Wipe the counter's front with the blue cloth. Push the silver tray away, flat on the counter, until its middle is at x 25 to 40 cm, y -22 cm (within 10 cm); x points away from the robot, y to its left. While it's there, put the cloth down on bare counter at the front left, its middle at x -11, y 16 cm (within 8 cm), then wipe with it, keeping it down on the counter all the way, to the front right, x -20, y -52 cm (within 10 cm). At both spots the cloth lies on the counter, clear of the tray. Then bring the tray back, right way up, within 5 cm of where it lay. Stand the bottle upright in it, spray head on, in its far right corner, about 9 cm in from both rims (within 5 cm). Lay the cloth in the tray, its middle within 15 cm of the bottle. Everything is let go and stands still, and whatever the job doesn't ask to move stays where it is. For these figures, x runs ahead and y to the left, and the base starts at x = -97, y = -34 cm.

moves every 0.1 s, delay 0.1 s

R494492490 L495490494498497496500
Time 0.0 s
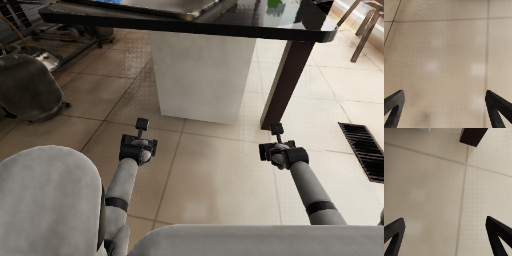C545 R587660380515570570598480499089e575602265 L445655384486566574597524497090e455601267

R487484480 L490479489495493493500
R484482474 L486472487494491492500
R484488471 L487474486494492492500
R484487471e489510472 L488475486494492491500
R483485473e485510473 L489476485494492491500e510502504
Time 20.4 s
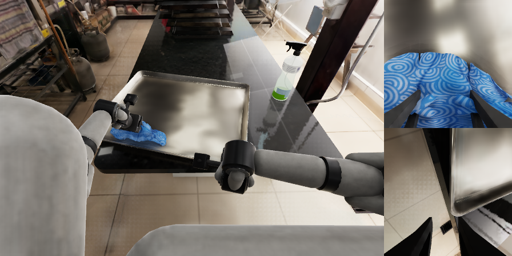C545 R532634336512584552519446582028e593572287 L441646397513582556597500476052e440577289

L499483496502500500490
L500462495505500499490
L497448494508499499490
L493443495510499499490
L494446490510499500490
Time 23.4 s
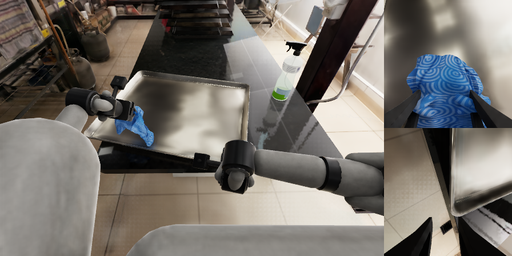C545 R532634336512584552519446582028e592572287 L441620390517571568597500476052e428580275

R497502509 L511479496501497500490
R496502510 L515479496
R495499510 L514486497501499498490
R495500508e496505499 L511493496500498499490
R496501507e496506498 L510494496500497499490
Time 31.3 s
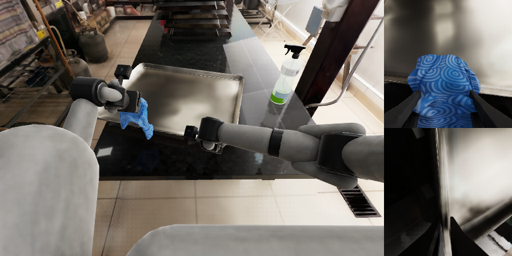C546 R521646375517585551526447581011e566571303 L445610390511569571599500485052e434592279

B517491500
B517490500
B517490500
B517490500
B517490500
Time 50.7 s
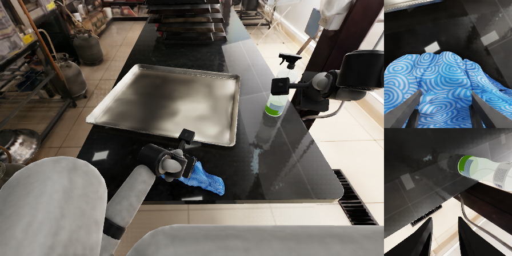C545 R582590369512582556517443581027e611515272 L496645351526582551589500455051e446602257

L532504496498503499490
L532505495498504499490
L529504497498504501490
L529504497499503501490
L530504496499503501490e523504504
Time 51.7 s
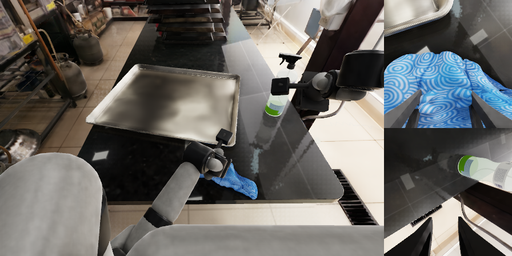C545 R582590369512582556517443581027e611515272 L527645351533582547583499444051e467606264

L529504496499504501490
L529504497499504501490
L529503500499504501490e522498506
L530504500499505501490e523497507
L530505501498505500490
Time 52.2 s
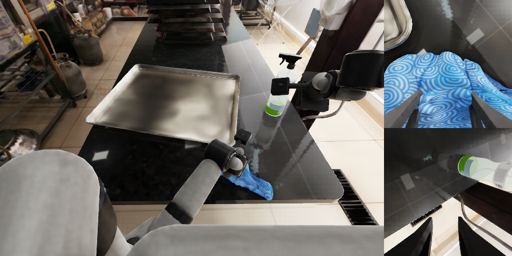C545 R582590369512582556517443581027e611515272 L540645352534582546580500440051e474605268

L531504502498505500490
L528504505499505501490
L528503506499505501490
L528503507499505501490
L528503507499505501490
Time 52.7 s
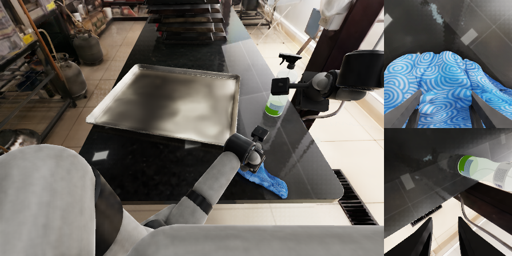C545 R582590369512582556517443581027e611515272 L556645356538582542575499434051e485600276

L528503507499505501490
L527503507499505501490
L525503507499504501490
L521503506499504501490
L517503504499503501490
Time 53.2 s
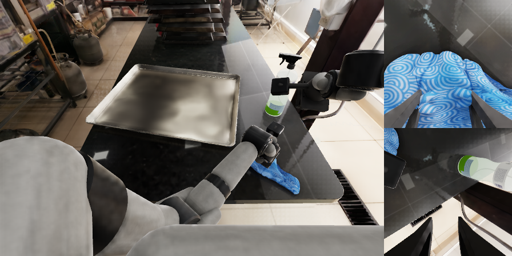C545 R582590369512582556517443581027e611515272 L568645360541582540571499429051e492595283

L508503502
L506504502500502501490
L507504503
L507504503
L506504501499501501490
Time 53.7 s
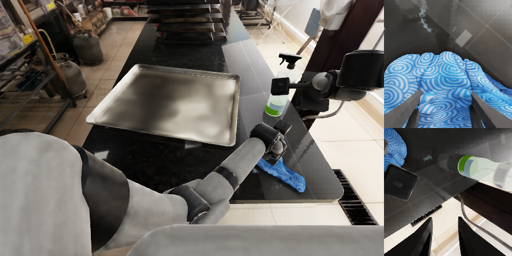C545 R582590369512582556517443581027e611515272 L573645362542582539568500427051e496591287

L505504501
L505504501499502500490
L505504501
L502504500
L500504499
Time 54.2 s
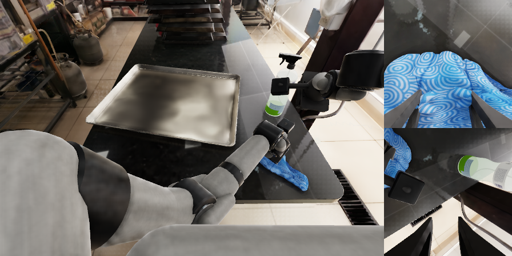C545 R582590369512582556517443581027e611515272 L576645364543582538567499426051e499588289

L499504498
L499504498
L499504498
L500500500500500500490
hold
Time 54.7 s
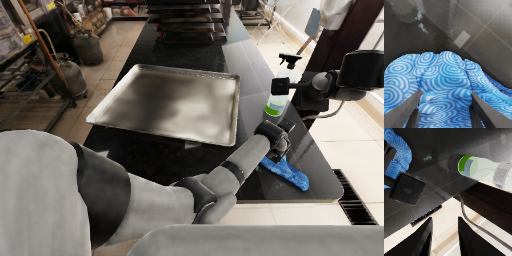C545 R582590369512582556517443581027e611515272 L577645364543582538567499426051e499588289

hold
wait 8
L489491503501500499490
L478481506502499498490
L471476507503499499490
L473474507503500498490
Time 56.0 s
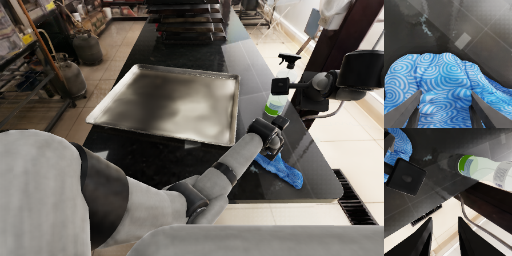C545 R582590369512582556517443581027e611515272 L569640366544580540569499427051e493591288

L474474506503500498490
L473473508503500498490
L473473509503500498490
L472473509503499498490
L473472508503499498490
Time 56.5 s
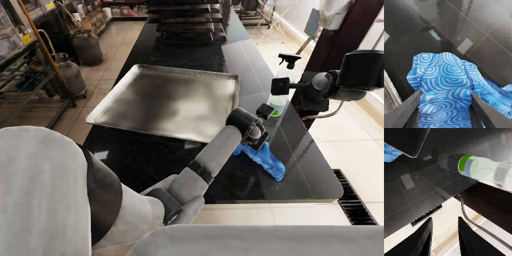C545 R582590369512582556517443581027e611515272 L557630369546577543569499428050e483594287

L474472508503500498490
R498500500 L473472508503500498490
R495502500 L473472508503500498490
R489507499 L474473507503499498490
R485510500 L474474507503499498490
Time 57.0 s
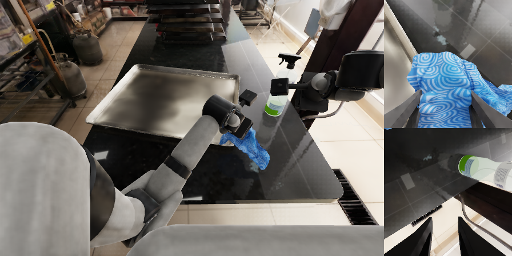C545 R582590369512582556517443580027e611516273 L543619373548573547571499429050e472594286

R479514499 L474477505503499498490
R476516499 L473480503
R473518499 L474486500502499500490e478496498
R472518499 L474489499501498500490
R472518499 L471491500502497500490
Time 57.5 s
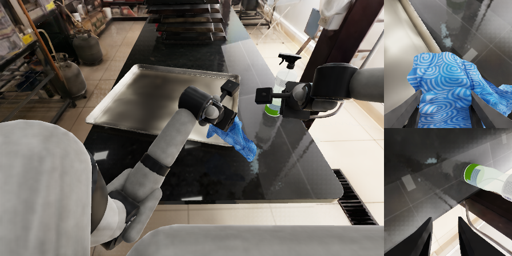C545 R573598369512582555517443581027e608521280 L529612374549571551572499431050e462594285

R473516500 L471493499501497500490
R474516500499499500500 L474497495500498500490
R475517500 L474497494500498500490
R474517500 L474495495500497500490
R473517500 L474496496
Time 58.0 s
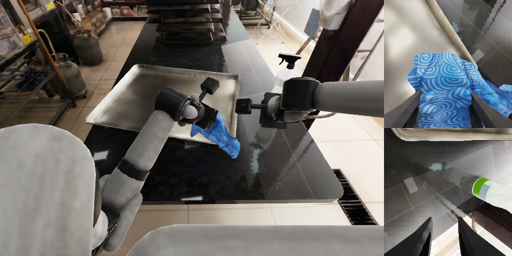C545 R560607368512583555516444581027e604530288 L513609374545570555577501436050e454594281

R474516500 L475496496500498499490e480495492
R473516500 L473495496501497499490
R474517500499500501500 L472495498501497500490
R474517500 L474494498501497500490
R474516501 L476494497
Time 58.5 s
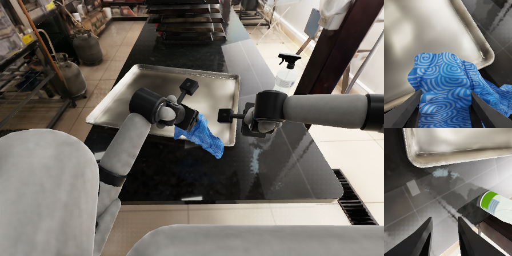C545 R548616368512583554516445582027e597540295 L498609373542571557581500441050e445594276

R473516500 L476495496501498500490
R473515501 L474495497501497500490
R474515501 L477495496e482492490
R474514502500499501500 L476495496501498499490e480490490
R474515501 L472494498502497501490
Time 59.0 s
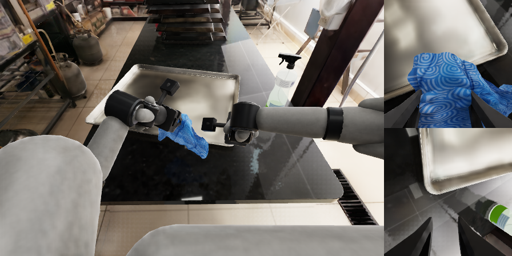C545 R535626368511584553516446583027e588551300 L483609371539570559584499445050e438593270

R476513501 L475495498501497500490
R479511501 L483495498
R483508502 L488495498501500499490
R490503502 L495494499
R492502502 L497495499501500500490
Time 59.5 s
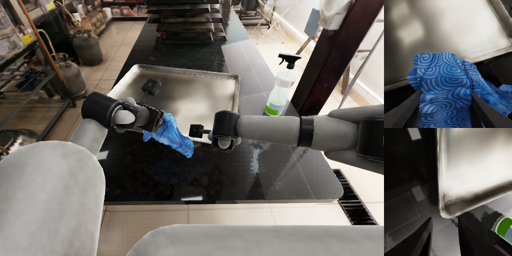C545 R527632368510585552516447583027e581557302 L472608370536570561586500449050e433591266

R494502503 L497494500e491491499
R492502502 L495494500e489490499
R493502502e491499504 L492495501501499500490
R493501502e491498504 L492496502
R492502500 L495496501501499500490
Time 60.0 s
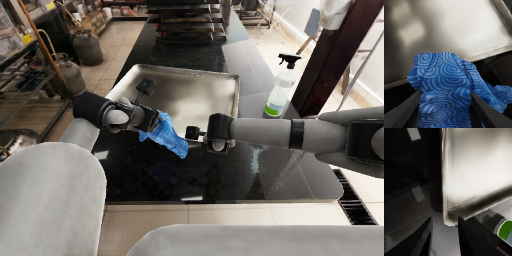C545 R525634368511584553517446583027e578559303 L469607370536570562586500449050e430589264

R491501501 L495497500
R494501501 L498496500e492491499
R497499501 L502496501e493492501
R498499500 L500496502
R498499500 L502496502
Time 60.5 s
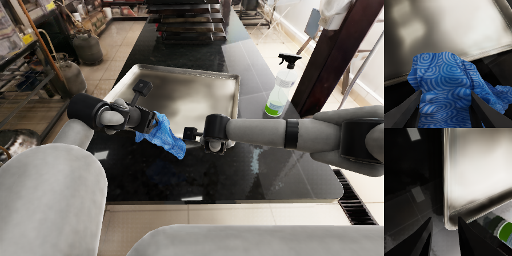C545 R523635368511584553516446582027e576559304 L467608369536570561587499450050e428587263

R498499500 L503496502
R498498501 L502496502
R498499500 L502496502
L501496502
L501497501
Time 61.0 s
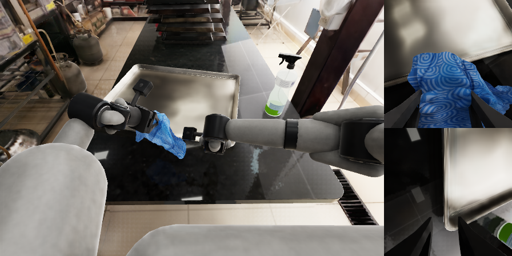C545 R522635368511584553516446582027e576559304 L467608369536570562587500450050e428587264

hold
hold
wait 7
R501508507499501500500 L494499498500497499490
R502517513 L488497497500495499490
R502520514499502499500 L485497495500494499490
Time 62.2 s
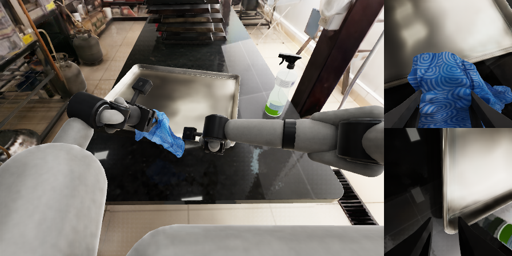C545 R523637370511584553517446582027e574560304 L466606370534569564588501452050e428587263

R500519512 L487499493499495499490
R498516510 L492500495499497499490e496497495
R499513510 L497501497e494493498
R500506506500501501473 L498501499
R499501502499501501473 L498502500
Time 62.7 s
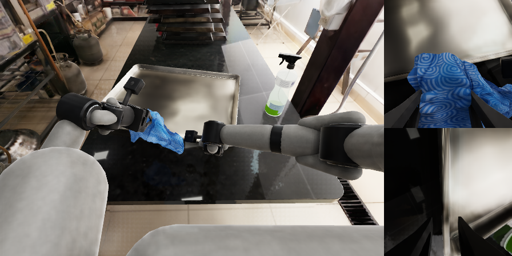C545 R524647376513584552517446582021e569563305 L462605368532569565590500457050e427588261

R499497501500500500485
R499498500499500500491
R498498500499500501491
R497498500499500501491
R499498500
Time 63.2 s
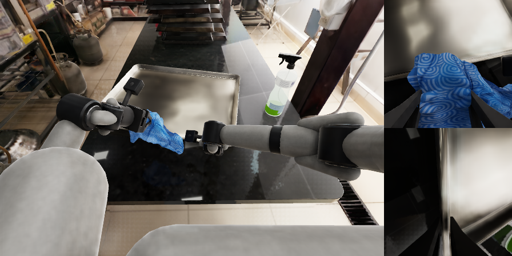C545 R524647376513584552518446582010e568563305 L462606368531569565590500457050e427588261

hold
R499495500
R499491500
R501492492
R505493487
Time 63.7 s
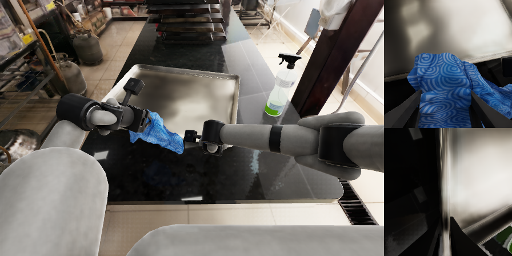C545 R523646375512586550519448584010e569563304 L462606368532569565590499457050e427587261

R508495483 Le494493500
R511497480502499498490 Le493491500
R512496477502498498491
R512496476 L499498500
R511497475 L500498500
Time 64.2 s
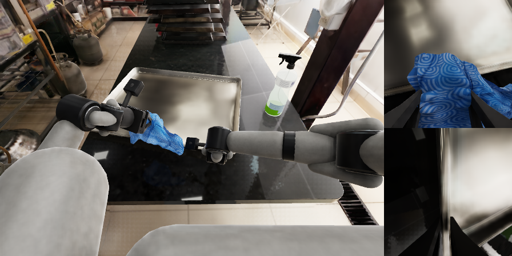C545 R525646362510586551517448584010e577565301 L462607368532569565590499457050e425586261

R512497476502499499490 L501498500
R509497486
R508497488e513508489 L500498500e494492500
R509496487e513510487 Le493491500
R508496486502499499490
